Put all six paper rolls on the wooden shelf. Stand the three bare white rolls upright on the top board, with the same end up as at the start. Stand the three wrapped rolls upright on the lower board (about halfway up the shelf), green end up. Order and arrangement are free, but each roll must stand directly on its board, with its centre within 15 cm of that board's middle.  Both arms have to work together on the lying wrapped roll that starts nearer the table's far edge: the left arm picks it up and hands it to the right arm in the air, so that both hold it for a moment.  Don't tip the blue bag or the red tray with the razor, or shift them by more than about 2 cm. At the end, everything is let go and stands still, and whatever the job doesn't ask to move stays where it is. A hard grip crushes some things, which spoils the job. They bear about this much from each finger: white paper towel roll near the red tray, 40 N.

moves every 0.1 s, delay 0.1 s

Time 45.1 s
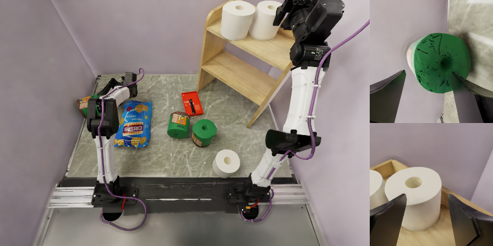C559 R598571406508487599600499492062 L395691403411535529536593498070

R500503501
R500504503
R500504503
R500503502
R501503502
R498505487498500500505
R495507473497499500505
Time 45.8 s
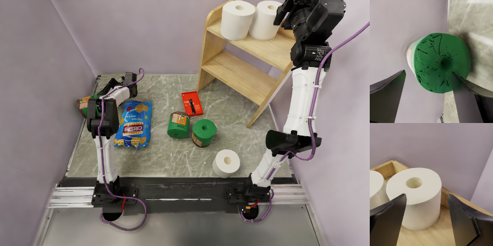C559 R598572406508488599600499492063 L395691403411535529536593498070

R487511462495496498500
R481501454497493496500
R476499454497491494500
R482502470497493495500
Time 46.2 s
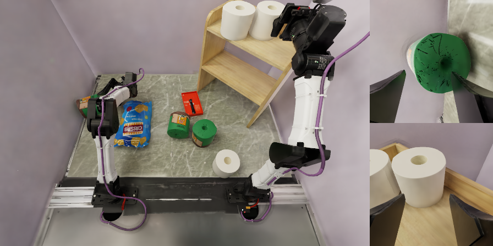C559 R594576393504494600600498496066 L395691403411535529536593498070

R481516477492492494500
R478528481488490493500
R472538477485488492500
R475530480488490493500
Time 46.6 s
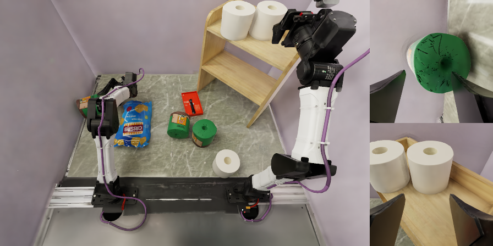C559 R591578386498499600600495502066 L395691403411535529536593498070

R473525474489489493500
R474523472490489493500
R471531469487488492500
R476527477489490494500
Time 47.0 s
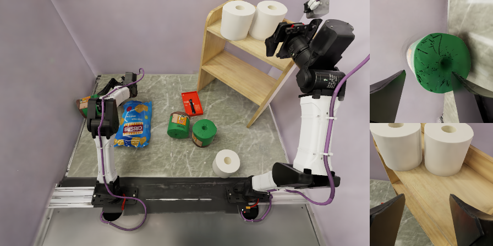C559 R584583378489508599599492511066 L395691403411535529536593498070

R478529476490490494500
R480534476489490494500
R478542472488489494500
R481530478491491494500
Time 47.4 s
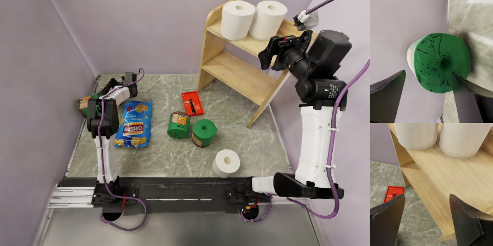C559 R579590371482517597597490520066 L395691403411535529536593498070

R483530477492491495500
R484531477493491495500
R483542474491490495500
R485532479493491496500
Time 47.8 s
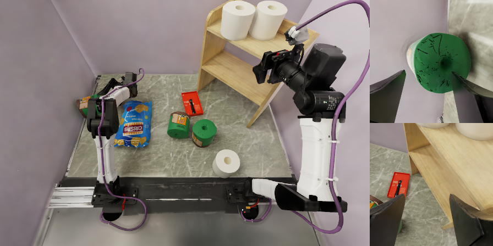C559 R575600362476526593595489528066 L395691403411535529536593498070

R486530479494491496500
R488532480495491497500
R488542477493491497500
R489532482495492497500
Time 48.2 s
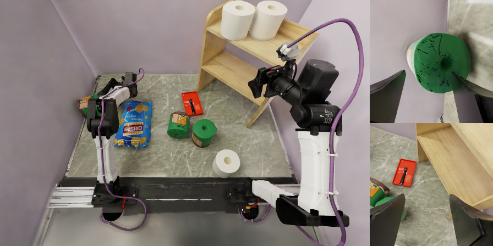C559 R572610354471532590594490534066 L395691403411535529536593498070

R491529483497493497500
R492532483497493497500
R493542480496492498500
R494529486498493498500
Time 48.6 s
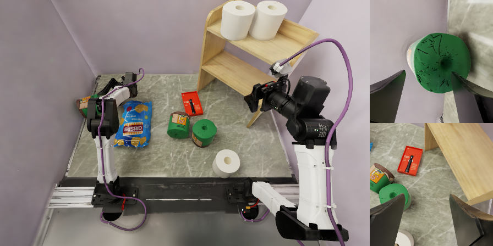C559 R570620347467537587592492539066 L395691403411535529536593498070

R496526486499493498500
R497527487500494498500
R498538483498494499500
R497529488499494499500
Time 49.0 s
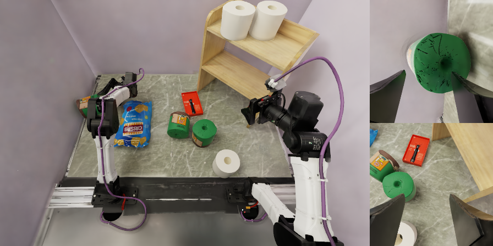C559 R570628341463538585590493542066 L395691403411535529536593498070

R497526488500494499500
R496527487500493499500
R497539483498493499500
R497530487499493499500
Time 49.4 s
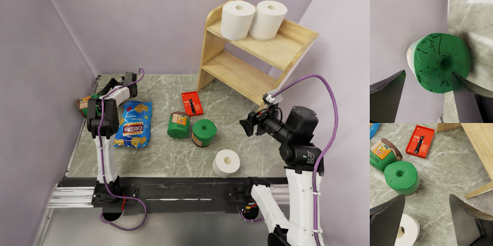C559 R570639334461539583589494545066 L395691403411535529536593498070

R497529486499493499500
R496531484498492499500
R496541479497492499500
R495532483497493499500
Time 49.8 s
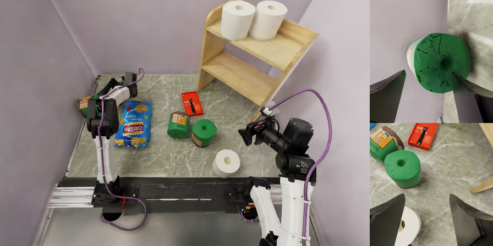C559 R570648329459539583588494547066 L395691403411535529536593498070

R494534481496492500500
R494536480496491500500
R495544475495491501500
R494535479495492501500
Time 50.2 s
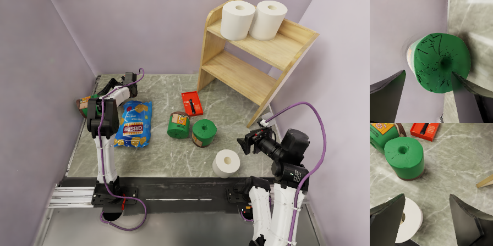C559 R571656325458540581587494548066 L395691403411535529536593498070

R490533478495490501500
R488532478495489502500
R490535477495490502500
R491532479495491503500
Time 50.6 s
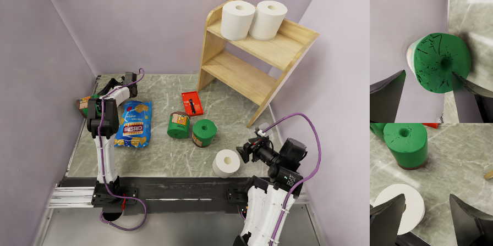C559 R572666320457543579587494550066 L395691403411535529536593498070

R487526480497490503500
R485520482498489504500
R486515486498490504500
R486512488498491505500
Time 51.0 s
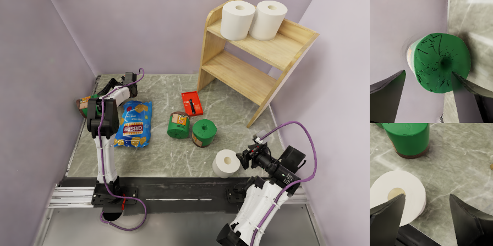C559 R573672316457545578585493552066 L395691403411535529536593498070

R486511490498492506500
R487510490498493507500
R488509491498494507500
R488508491497494508500
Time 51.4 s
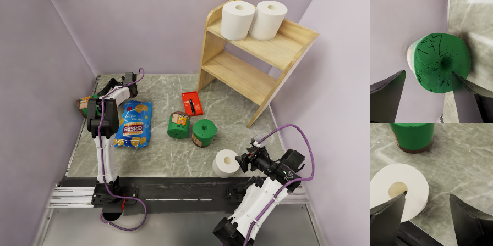C559 R572675314455547576584493554066 L395691403411535529536593498070

R487508491498494508500
R486505492499494508500
R487502494499496508500
R487498495500496508500
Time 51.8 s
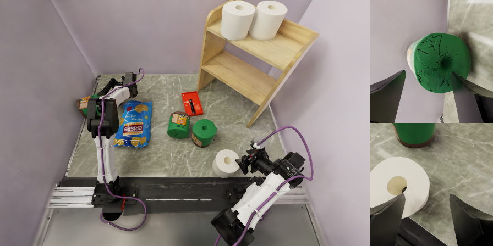C559 R573678313454548575583493556066 L395691403411535529536593498070

R487497496500496508500
R487497497500497508500
R488497498500497509500
R490497498499498508500
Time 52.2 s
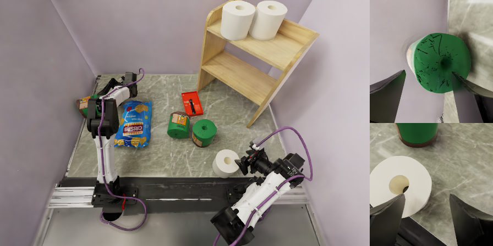C559 R571678313452547574582493557066 L395691403411535529536593498070

R492498498499499507500
R495499499499499504500
R497500499
hold
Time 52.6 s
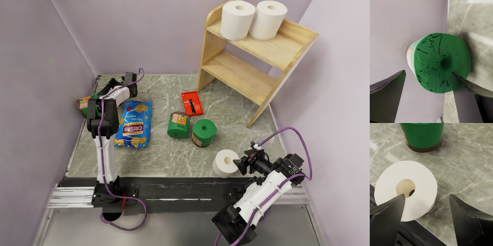C559 R570677312449545573581498558066 L395691403411535529536593498070

hold
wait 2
R493509506
R486517511
R488520515
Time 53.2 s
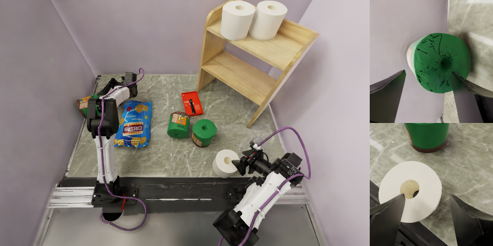C559 R564681310441545567575500566066 L395691403411535529536593498070

R502516524501511499500
R510515530499517502500
R514515530500519501500
R518519527498520500500
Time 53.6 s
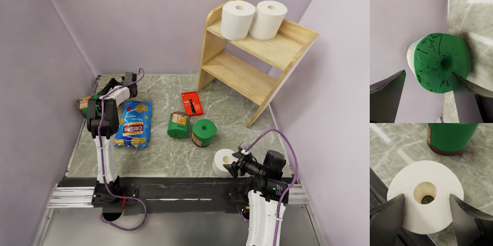C559 R559685312436542564570499571066 L395691403411535529536593498070

R519525523497518498500
R521526519497517495460
R523527515495517493460
R525528512493518492460
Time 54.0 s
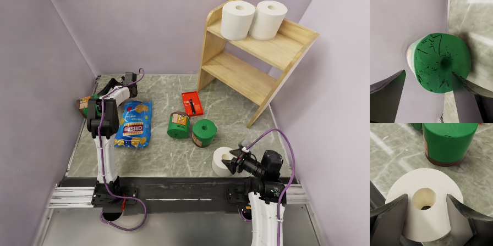C559 R558685316437536568573499568029 L395691403411535529536593498070

R521525507492515493471
R517523504492512495476
R514523502491510497490
R514523501491510497500
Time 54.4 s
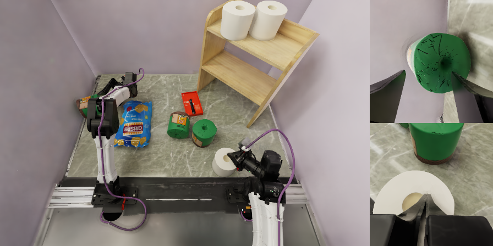C559 R560685317440537571576496565000 L395691403411535529536593498070

R514523501491510497500
R514523501491510497500
R514511501491510497500
R514500501491510497500
R514481501491510497500
R514464502493510497500
R513455504498509496500
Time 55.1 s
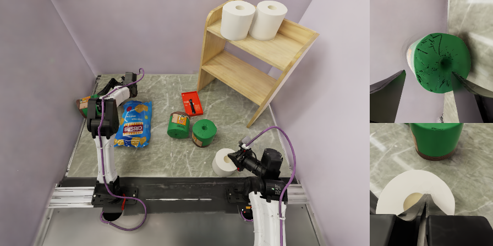C559 R560683316441544568577503564000 L395691403411535529536593498070

R512453507503508496500
R512468508504507496500
R512481508503507496500
R511489508503507496500
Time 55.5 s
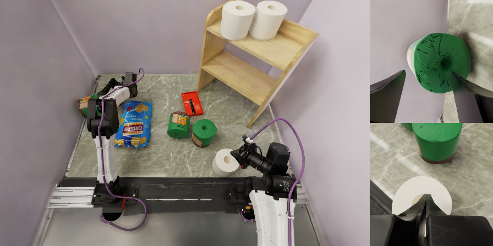C559 R561674315443546568578504563000 L395691403411535529536593498070

R510489508505506496500
R510488509506506496500
R510487509506506496500
R509488509506505496500
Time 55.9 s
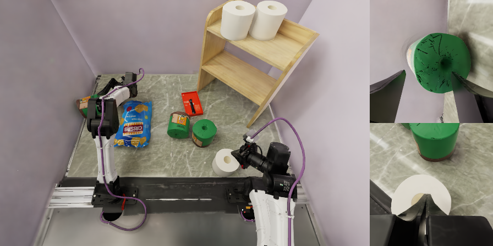C559 R562674315444547569579504561000 L395691403411535529536593498070

R507490508505504497500
R505494506504503498500
R503496505503501499500
R501496503
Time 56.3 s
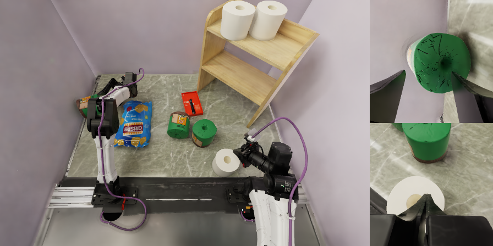C559 R563672317448546572581500558000 L395691403411535529536593498070

R500497502
R498498500
R498499500
R497500499
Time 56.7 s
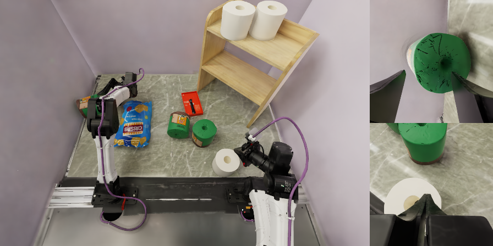C559 R564671318449545574582499557000 L395691403411535529536593498070

R498500499
R498500499
R498500499
hold
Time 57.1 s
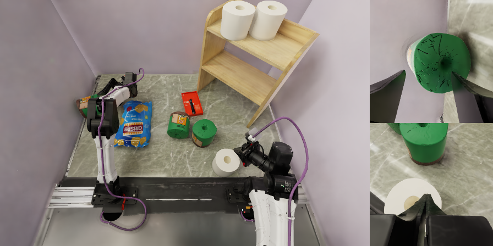C559 R564671318448545573581498558000 L395691403411535529536593498070

hold
hold
R500503500499497500540
R500505500499494500540
R499509500499490500540
